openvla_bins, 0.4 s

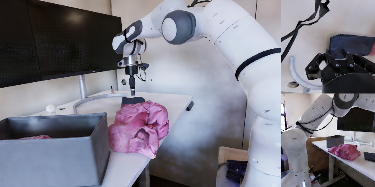R -46 2 1005, 6 100 6, 8 6 -100, 60. Camera 291, -4 -97 -23

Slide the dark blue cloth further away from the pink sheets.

129 143 133 128 135 129 174
